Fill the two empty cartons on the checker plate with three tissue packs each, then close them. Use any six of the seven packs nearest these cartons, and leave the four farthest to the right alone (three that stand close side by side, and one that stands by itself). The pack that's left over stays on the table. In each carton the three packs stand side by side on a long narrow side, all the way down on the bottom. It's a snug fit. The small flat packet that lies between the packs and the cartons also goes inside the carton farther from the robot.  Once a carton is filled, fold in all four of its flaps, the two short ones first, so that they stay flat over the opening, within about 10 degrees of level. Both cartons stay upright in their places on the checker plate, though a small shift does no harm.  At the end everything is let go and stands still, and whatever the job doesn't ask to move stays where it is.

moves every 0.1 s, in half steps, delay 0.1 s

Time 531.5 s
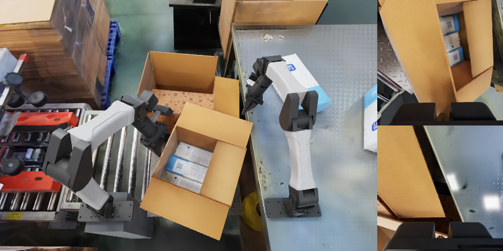C562 R561717380465591478590526464000 L475703326547586480570450450000

L576506515518488511500
L561504521516488505500
L551510527514488505500
L545512529512490503500
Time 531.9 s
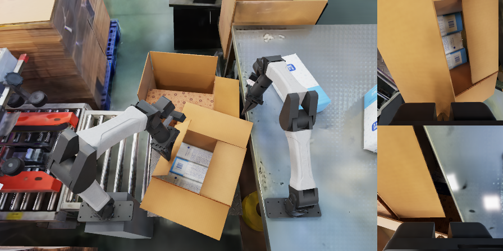C562 R561717380465591478590526464000 L483705323540590483575458449000

L545514526514492502500
L545512523513494500500
L542508526514494499500
L539506525513494498500
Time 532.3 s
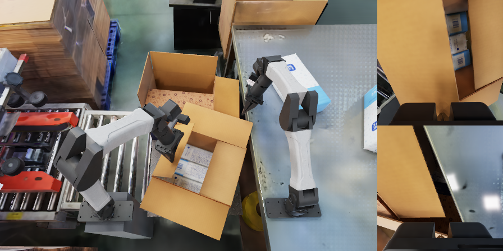C562 R561717380465591478590526464000 L486709322535592485578462451000

L538504524513496498500
L538504524513496498500
L538504524512496496500
L537500525512496496500
